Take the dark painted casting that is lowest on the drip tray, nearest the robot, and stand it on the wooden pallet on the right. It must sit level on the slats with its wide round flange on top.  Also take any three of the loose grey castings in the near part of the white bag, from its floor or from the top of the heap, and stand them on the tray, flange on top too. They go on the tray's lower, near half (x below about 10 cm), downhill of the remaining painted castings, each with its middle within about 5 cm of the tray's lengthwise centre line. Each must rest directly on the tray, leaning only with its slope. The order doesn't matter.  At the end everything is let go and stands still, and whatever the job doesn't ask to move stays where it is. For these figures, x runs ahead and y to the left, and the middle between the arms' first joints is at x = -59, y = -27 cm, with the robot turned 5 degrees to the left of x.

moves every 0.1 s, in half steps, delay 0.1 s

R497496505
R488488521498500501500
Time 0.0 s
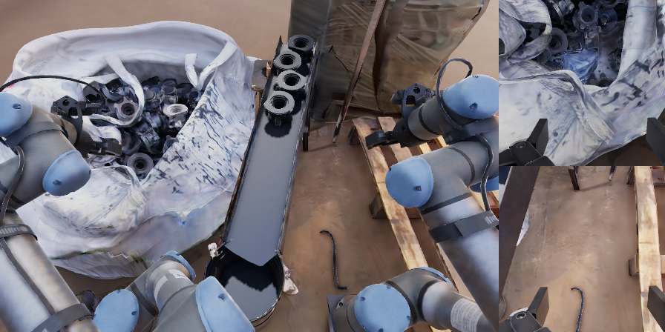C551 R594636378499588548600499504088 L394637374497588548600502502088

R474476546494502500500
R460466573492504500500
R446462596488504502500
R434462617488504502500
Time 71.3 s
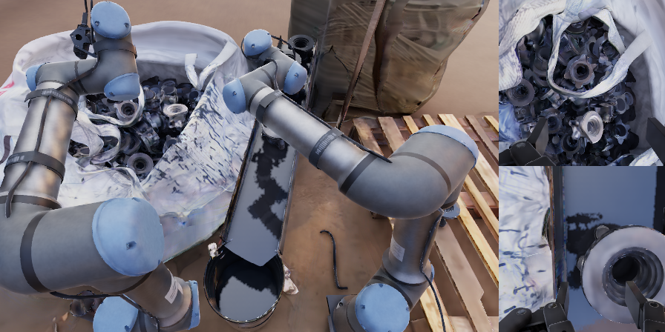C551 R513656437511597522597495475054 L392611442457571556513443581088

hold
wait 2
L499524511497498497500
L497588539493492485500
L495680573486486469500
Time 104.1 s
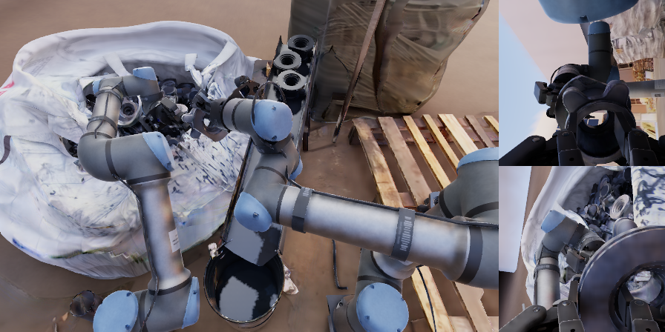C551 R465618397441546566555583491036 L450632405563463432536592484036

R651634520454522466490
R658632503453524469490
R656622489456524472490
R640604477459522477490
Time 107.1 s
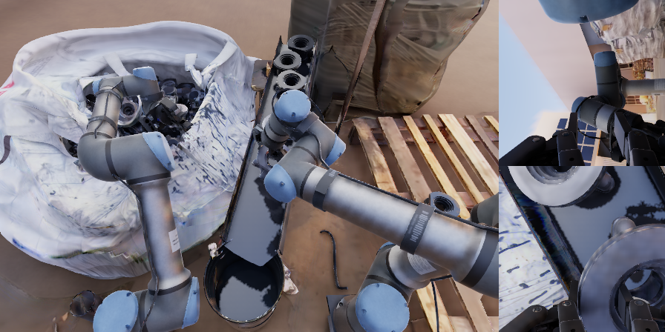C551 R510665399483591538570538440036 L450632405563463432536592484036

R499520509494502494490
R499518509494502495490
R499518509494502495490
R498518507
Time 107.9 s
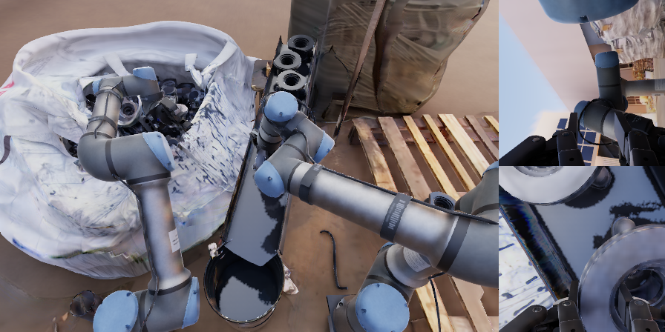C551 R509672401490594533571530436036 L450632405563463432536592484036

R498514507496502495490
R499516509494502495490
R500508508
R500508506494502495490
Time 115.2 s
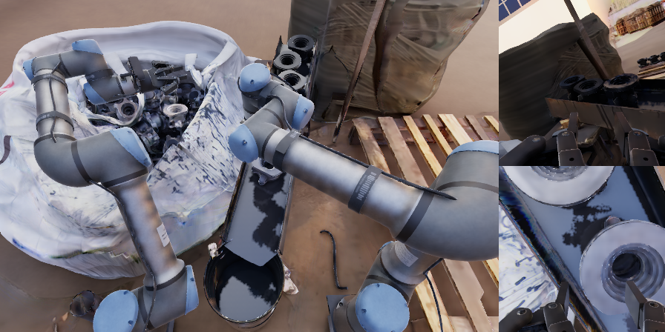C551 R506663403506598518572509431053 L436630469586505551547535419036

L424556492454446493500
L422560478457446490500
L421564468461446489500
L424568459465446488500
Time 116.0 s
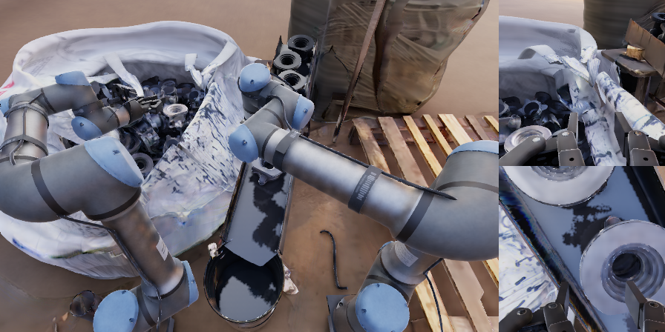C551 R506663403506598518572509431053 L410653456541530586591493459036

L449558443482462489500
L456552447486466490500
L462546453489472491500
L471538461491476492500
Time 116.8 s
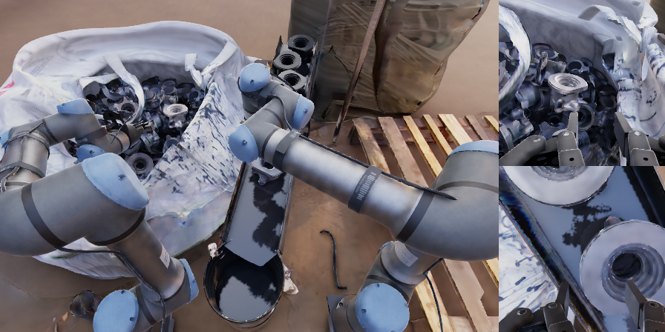C551 R506663403505598518572509431053 L399666442517538591598481489036

hold
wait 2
L499526503492496496500
L494590506472486484500
L493682504443474472500
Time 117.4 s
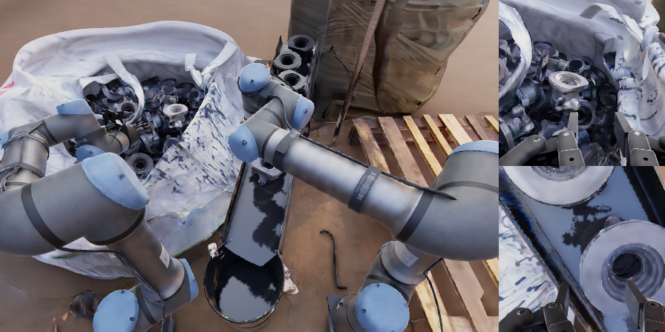C551 R506663403505598518572509431053 L399669442517541590597479492036

L500764485416464465500
L513814448398458469500
L510710453430472484500
L516704424426472492500
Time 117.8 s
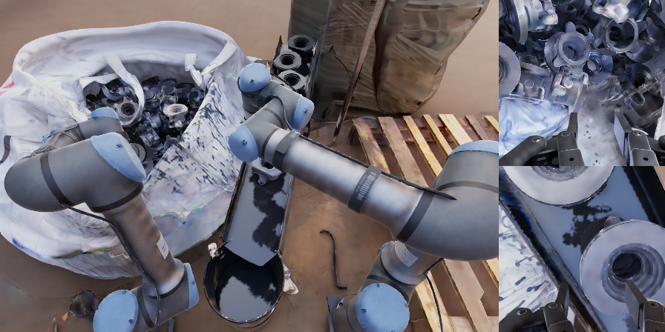C551 R506663403505598518572509431053 L399714438511578562590466528036

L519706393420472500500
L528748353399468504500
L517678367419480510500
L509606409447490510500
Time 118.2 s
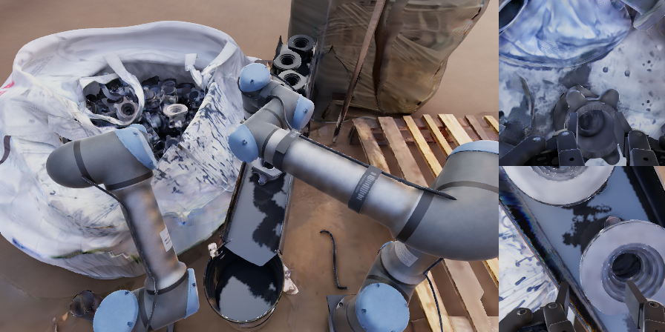C551 R506663403505598518572509431053 L403752418503599516582488556036

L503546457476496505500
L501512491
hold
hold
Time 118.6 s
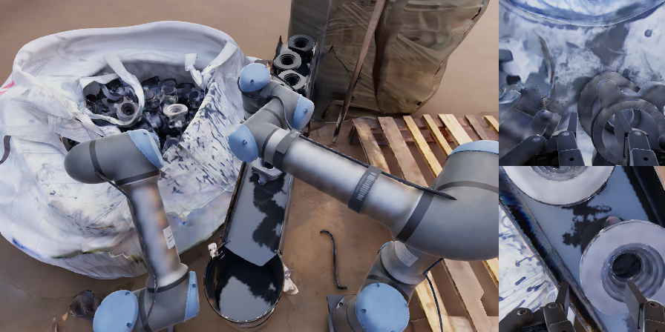C551 R506663403505598518572509431053 L404761410500600500581500559036

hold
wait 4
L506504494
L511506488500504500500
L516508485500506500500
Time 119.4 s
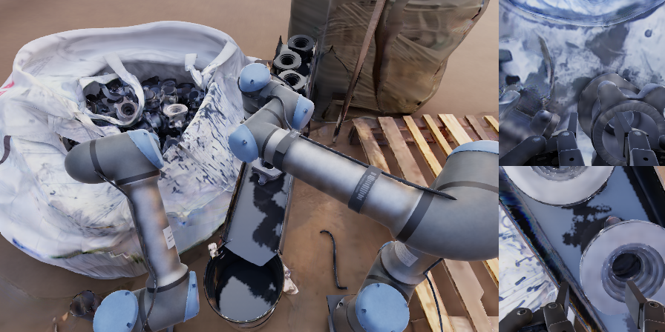C551 R506663403505598518572509431053 L404762409500600500581500559036

L514506485500508500500
L517506486500506500500
L516506485500506500500
L513504490
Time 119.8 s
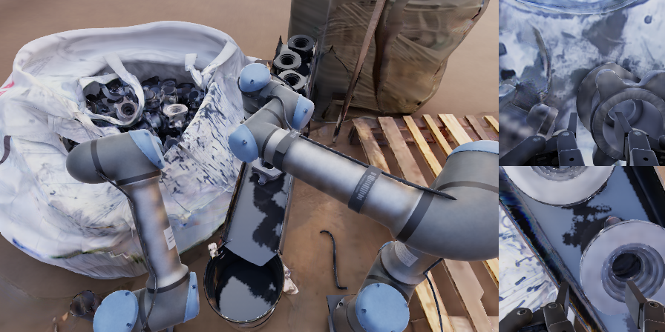C551 R506663403505598518572509431053 L406763407500600500583500556036

L508508491
L505514496500502500500
L505520494
L505524494
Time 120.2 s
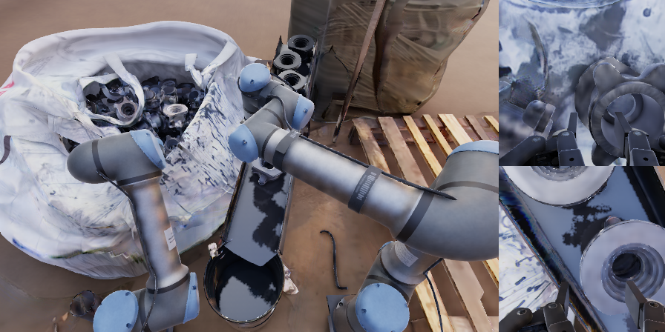C551 R506663403505598518572509431053 L408766405500600500584500555036

L505522494
L503522497
L503520497
L501520497
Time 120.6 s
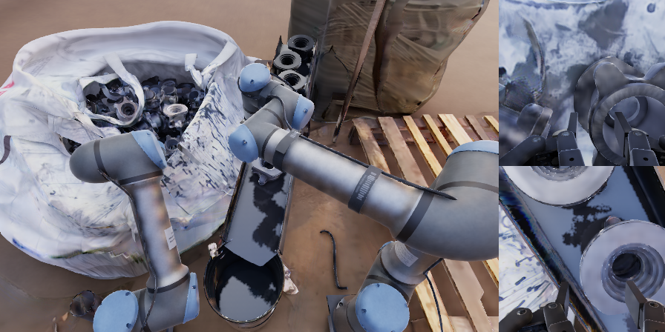C551 R506663403505598518572509431053 L408769405500600500584500555036

L502516499
L501516497
L502514499
L501514497
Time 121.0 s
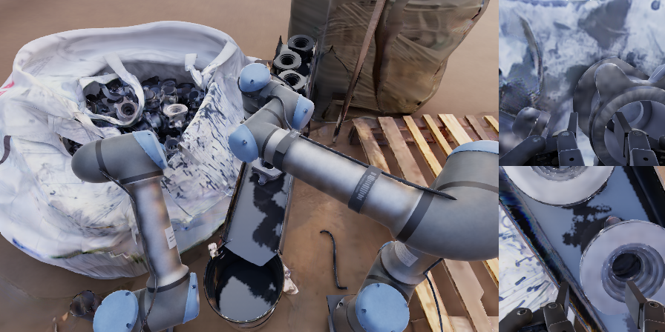C551 R506663403505598518572509431053 L408772405500600500584500555036

L501512497
L501510497
L501510497
L501510497
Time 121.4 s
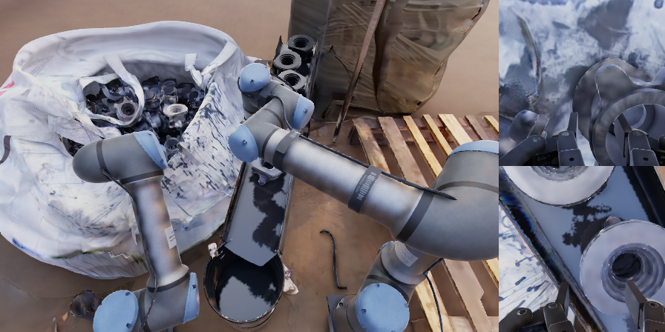C551 R506663403505598518572509431053 L408774405500600500584500555036

L501508497
L502506499
L502506499
L502508499
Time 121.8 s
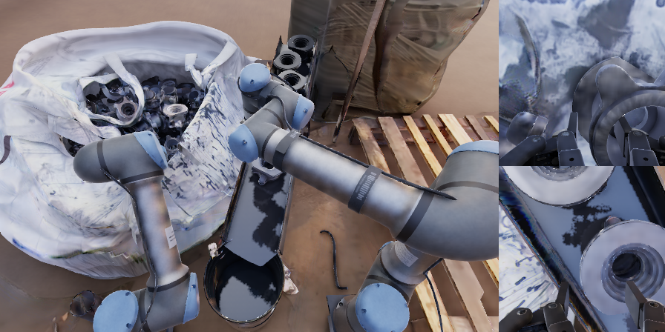C551 R506663403505598518572509431053 L408775405500600500584500555036

L501508497
L501508497
L501506497
L501508497
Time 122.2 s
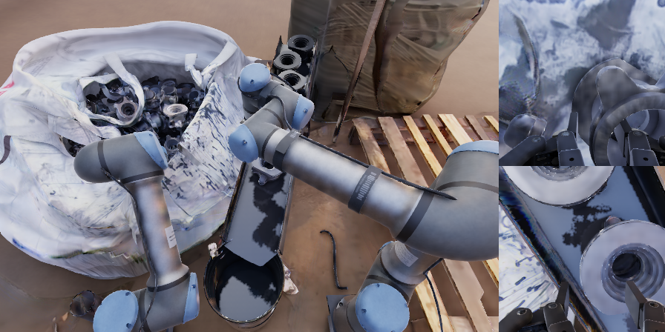C551 R506663403505598518572509431053 L408776405500600500584500555036

L501506497
L501508497
L502506499
L502506499
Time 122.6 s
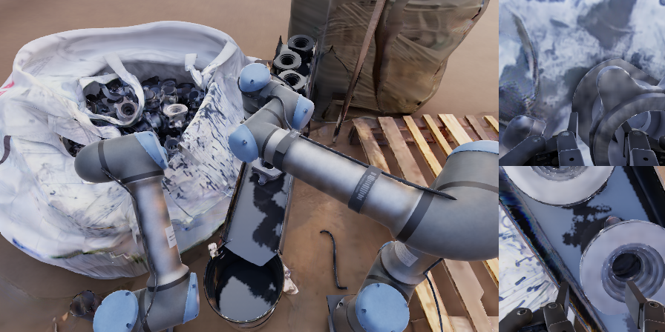C551 R506663403505598518572509431053 L408777405500600500584500555036

hold
hold
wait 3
L501502497500502500464
L501502497500502500464
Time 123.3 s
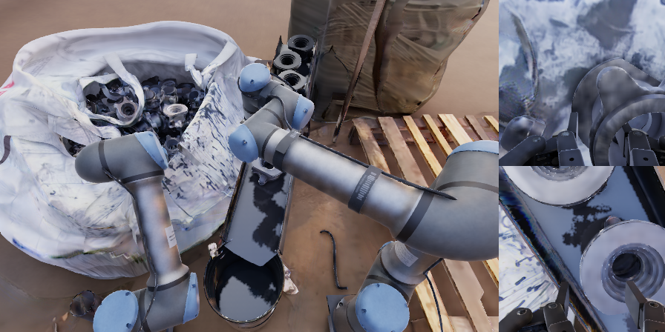C551 R506663403505598518572509431053 L408777405500600500584500554034

L501502497500502500466
L501500497500500500483
L500494500500500500490
L500496500500500500490
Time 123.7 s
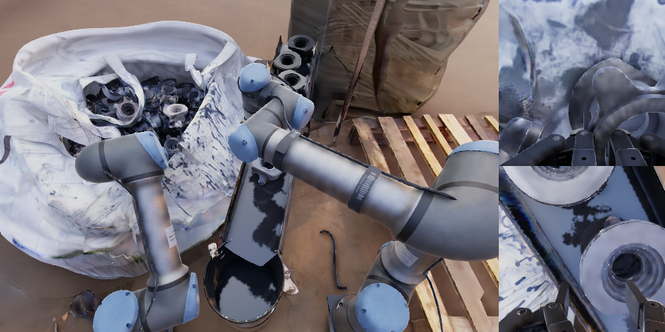C551 R506663403505598518572509431053 L408777405500600500584500554011

L500496500500500500490
L500496500
L500496500
L500496500
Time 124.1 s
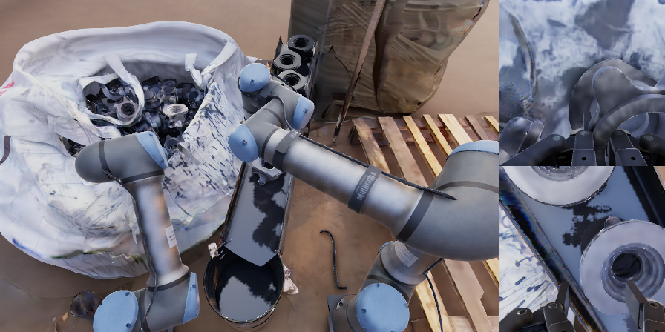C551 R506663403505598518572509431053 L408777405500600500584500554011

L500496500
L499488503
L499478504
L498470507
L497470509
L496480508
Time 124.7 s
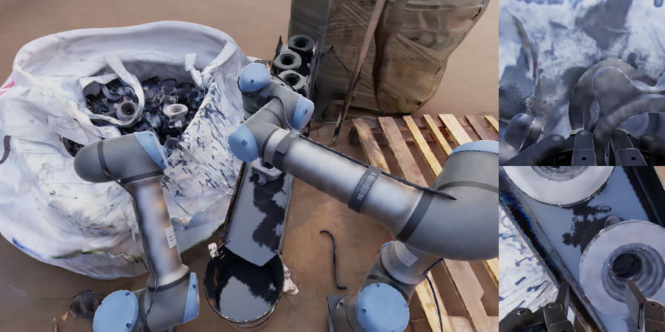C551 R506663403505598518572509431053 L408774406500600500584500554011

L497488505
L499494503
L499494503
L499496503
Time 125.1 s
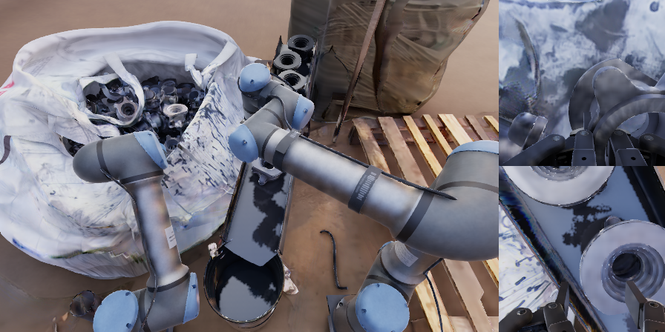C551 R506663403505598518572509431053 L408773406500600500584500554011

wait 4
R496500499499500503500
R481498500501500510500
R461494502502498518500
R442488501503496529500
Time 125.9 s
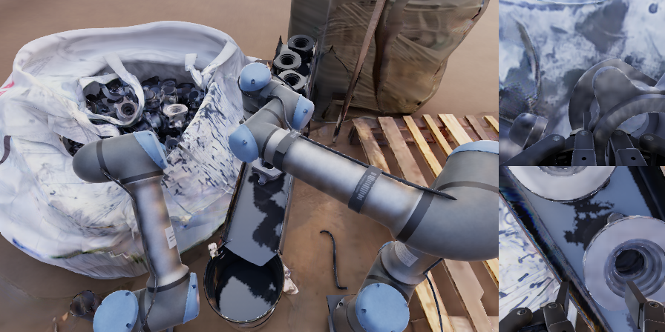C551 R504663403502598518572511431053 L408772406500600500584500554011

R424480498503494537500
R413470496504492545500
R403456492505490551500
R398440488507486555500
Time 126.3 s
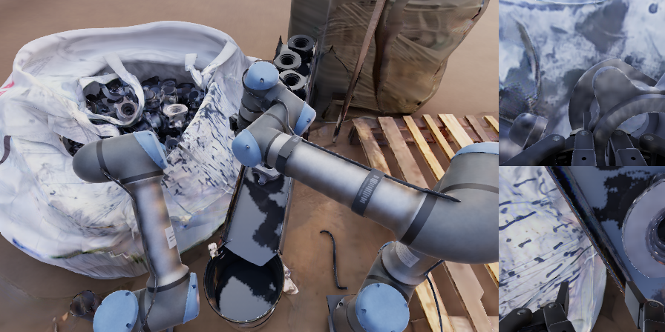C551 R489659402477595520569530434053 L408772406500600500584500554011

R398426482508484558500
R402412474510480560500
R413400464512476559500
R425390454514474558500
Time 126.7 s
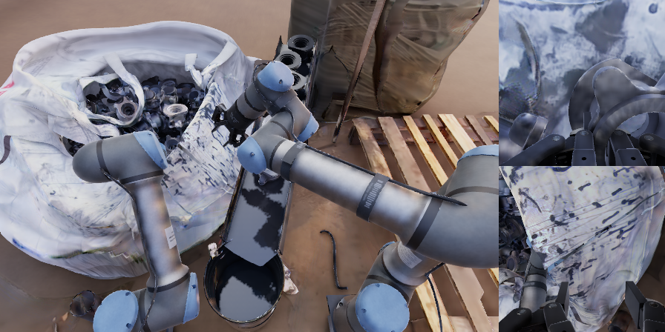C551 R471645398442579520560558444053 L408772406500600500584500554011

R439386446515472556500
R456388438517472555500
R471392434520470550500
R487402431518472545500
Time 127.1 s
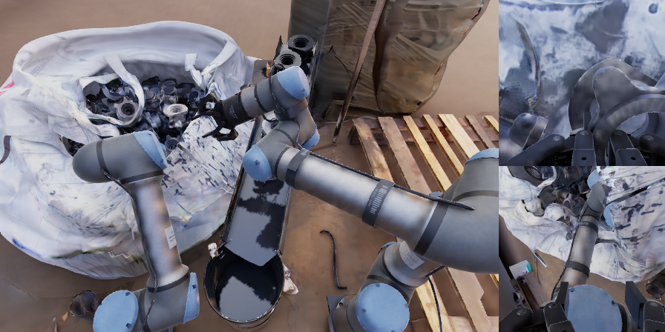C551 R459622386413548512540584463053 L408772406500600500584500554011

R496412432518474538500
R505428436516478533500
R508442445515480527500
R510460457510486520500
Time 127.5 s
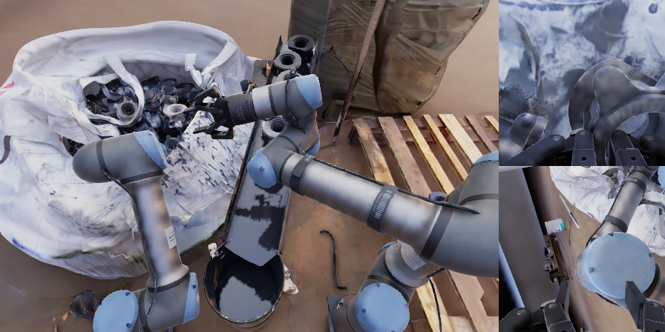C551 R459608376404528503527593476053 L408772406500600500584500554011

R507476475508492512500
R503492491504498505500
hold
hold
